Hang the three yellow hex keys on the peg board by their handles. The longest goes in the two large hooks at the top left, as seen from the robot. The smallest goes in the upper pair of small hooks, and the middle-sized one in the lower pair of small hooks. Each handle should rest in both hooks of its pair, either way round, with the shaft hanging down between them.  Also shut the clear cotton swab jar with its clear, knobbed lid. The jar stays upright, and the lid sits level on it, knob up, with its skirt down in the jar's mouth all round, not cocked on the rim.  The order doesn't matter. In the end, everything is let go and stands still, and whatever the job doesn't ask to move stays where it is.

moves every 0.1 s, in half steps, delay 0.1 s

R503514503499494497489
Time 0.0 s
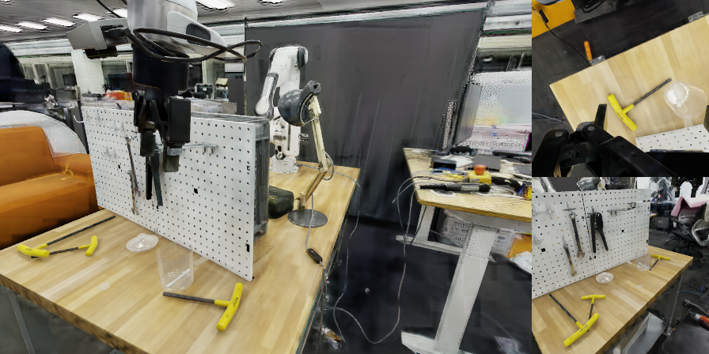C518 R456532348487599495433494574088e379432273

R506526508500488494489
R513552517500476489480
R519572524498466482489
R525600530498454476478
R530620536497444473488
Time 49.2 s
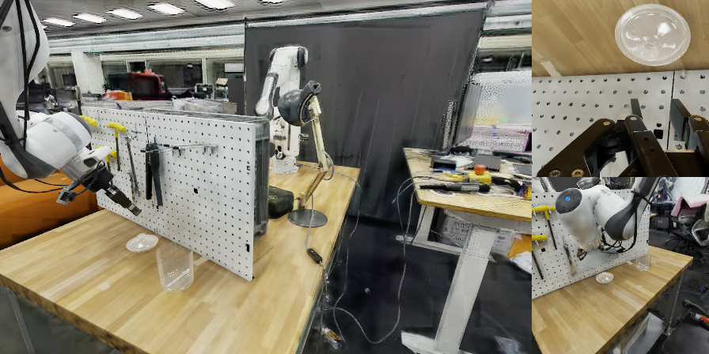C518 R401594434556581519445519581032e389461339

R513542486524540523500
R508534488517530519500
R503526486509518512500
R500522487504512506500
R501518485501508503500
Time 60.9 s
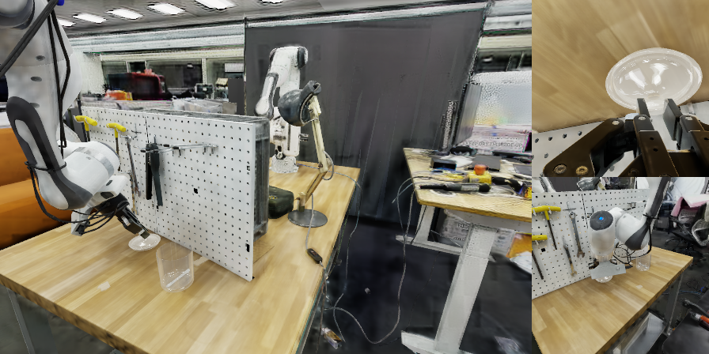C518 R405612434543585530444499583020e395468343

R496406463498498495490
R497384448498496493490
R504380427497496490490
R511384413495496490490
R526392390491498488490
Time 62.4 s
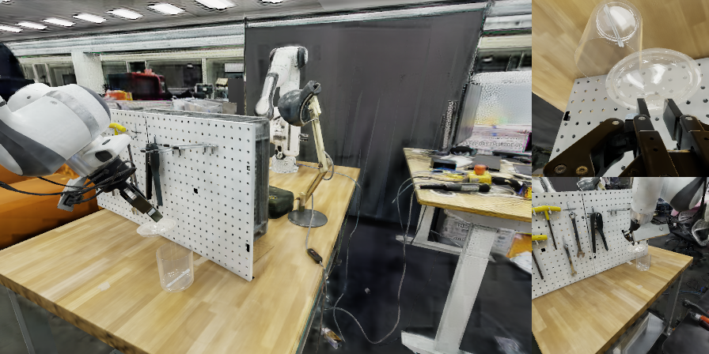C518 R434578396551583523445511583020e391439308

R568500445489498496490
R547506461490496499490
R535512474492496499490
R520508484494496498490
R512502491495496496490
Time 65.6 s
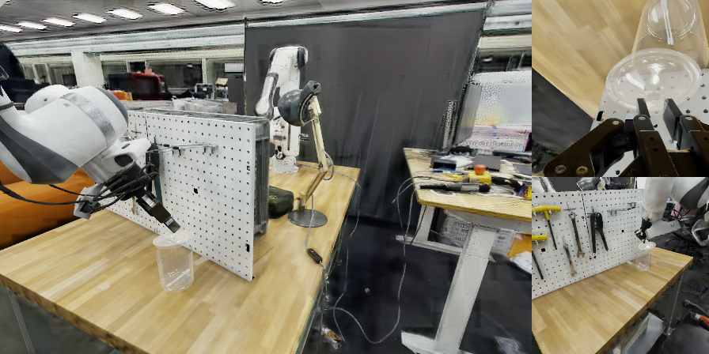C518 R446580387552583518444518581020e395439306

R504548506
R505544510
R507534515
R509526518
R509520518
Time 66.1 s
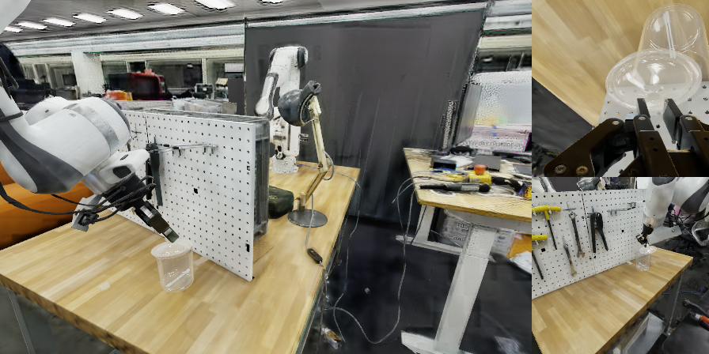C518 R446585385552584517444518581020e397440309

R509516518
R506516519
R505516523
R500516523
R498514523
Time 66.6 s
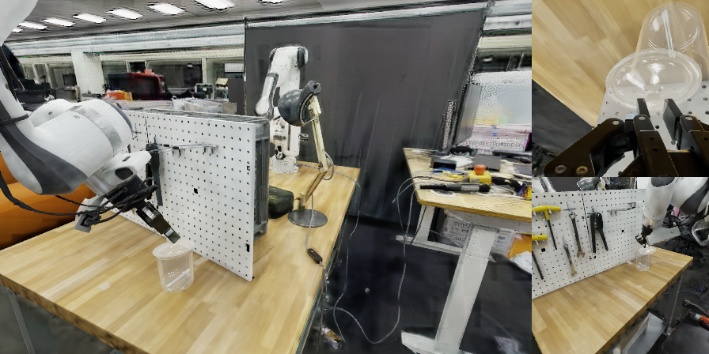C518 R446586386552584518444518581020e397441310

R494512523
R491512525
R491512525
R490512524
R490514522503502503490
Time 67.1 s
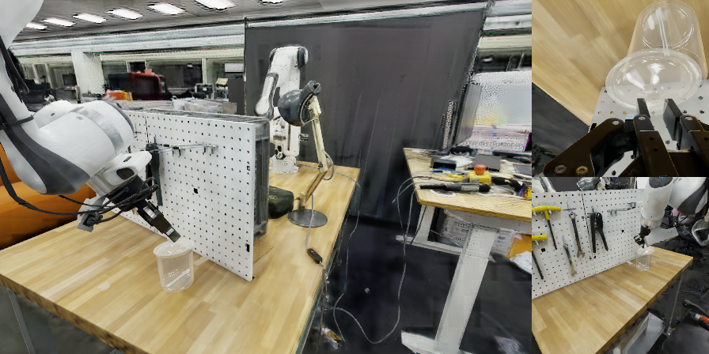C518 R445586388552584518443517581020e398442311

R492514518505502504490
R495516515508502507490
R497516514512502508490
R497518514513500511490
R498518512514500513490
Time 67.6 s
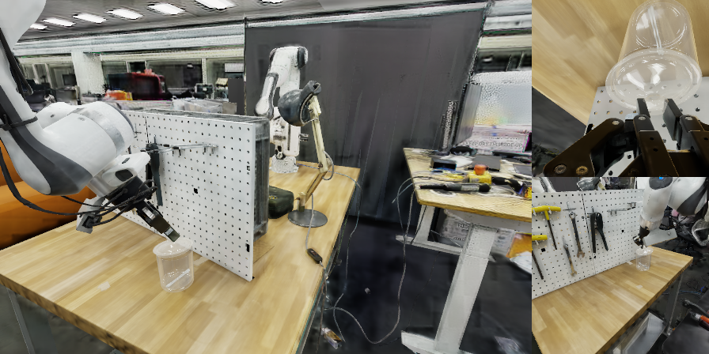C518 R445587389552583521444514582020e398442312

R499518508514500515490
R499516508514500515490
R500516506510500514490
R499516508505500510490
R497514508503500510490
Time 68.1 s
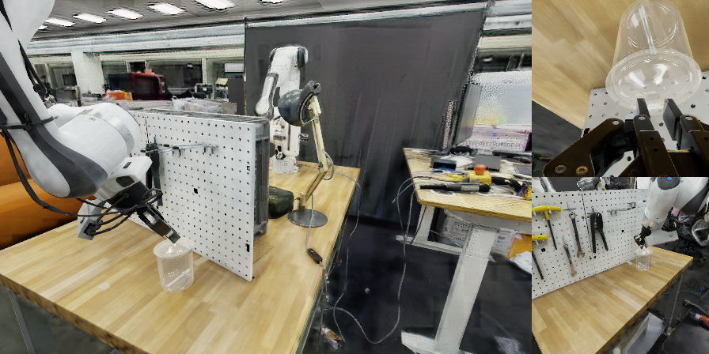C518 R445587390548584527444506583020e400443312

R497514509502500507490
R495514509502500507526
R498512506500498506526
R497502503501498504526
R496490501499498502518
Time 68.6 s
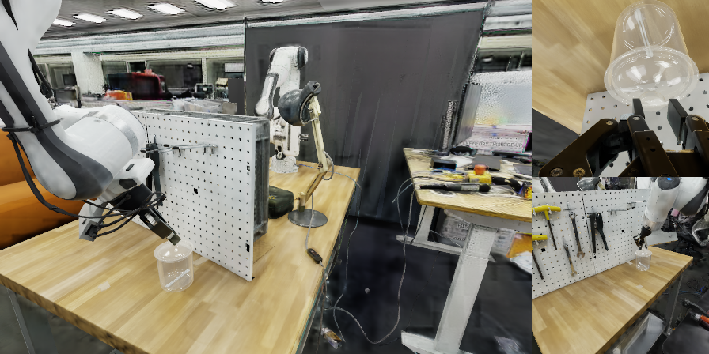C518 R444589390546585527444504583033e401443312

R492470497500500500509
R487456493
R485436488
R481420481
R476412471
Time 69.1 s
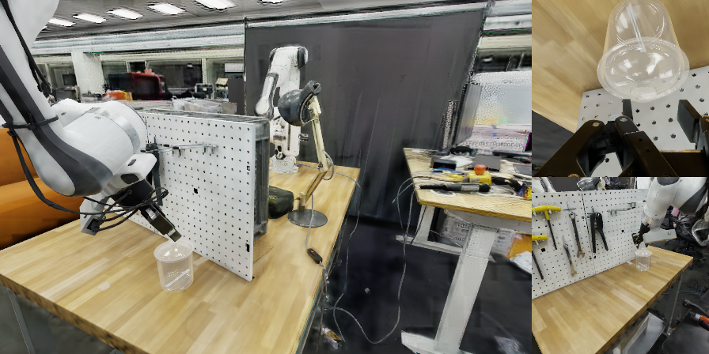C518 R444585392544585528444501583047e400442311

R472408465
R473420461
R475434462
R479458463
R483476464
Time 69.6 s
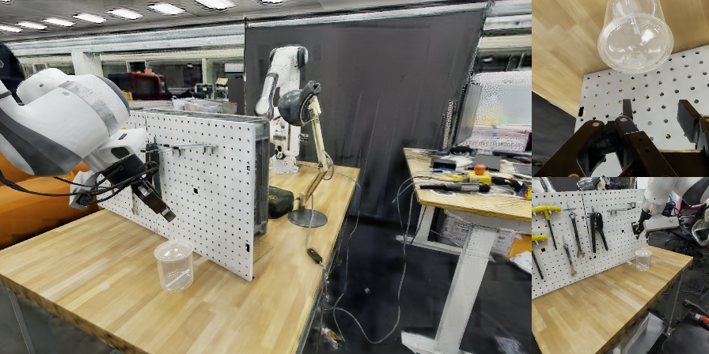C518 R442573392544585529444501583047e393437302

R486488468
R488494473
R490494475
R491492476
R493492478
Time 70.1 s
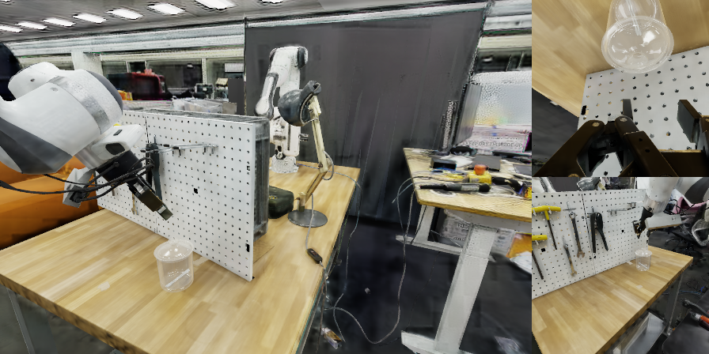C518 R440572390544585529443501582047e391436299

R497492484
R500494489
R504496495
R504500499
R504502501
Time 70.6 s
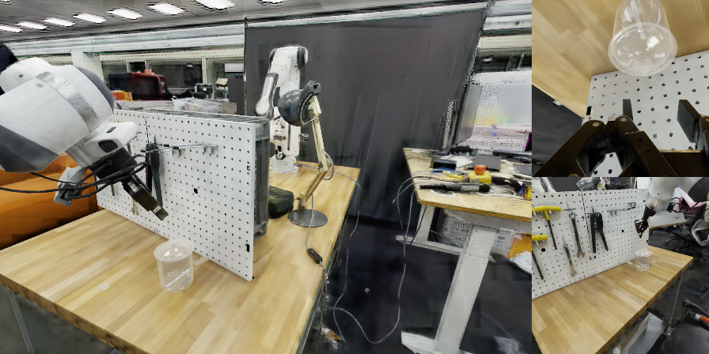C518 R439570387545585528444503583047e389435297

R503504503
R501504503
R501504504
R501504504
R501504504
R501504504
R501504504
R501504504
R501502504
R502502505
R502500505
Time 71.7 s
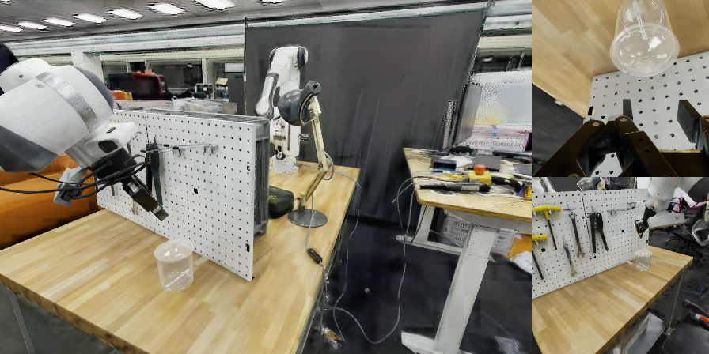C518 R439570387545585527444503583047e389435297

R502500505
R501500504
hold
hold
hold
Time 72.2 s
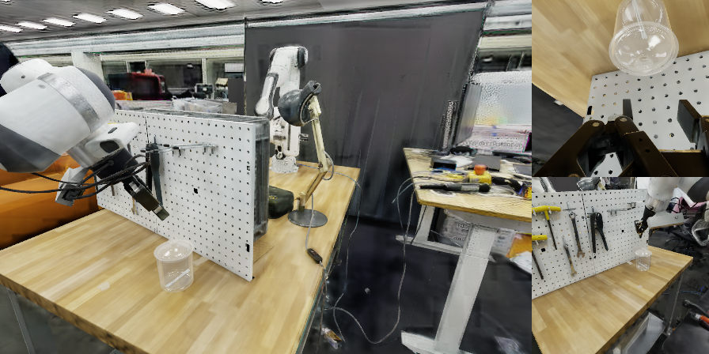C518 R440571388545585527444503583047e390435297

hold
hold
hold
hold
hold
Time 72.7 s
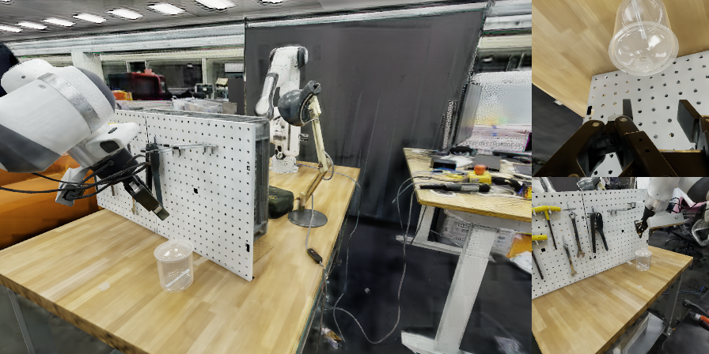C518 R440571388545585527444503583047e390435297

done
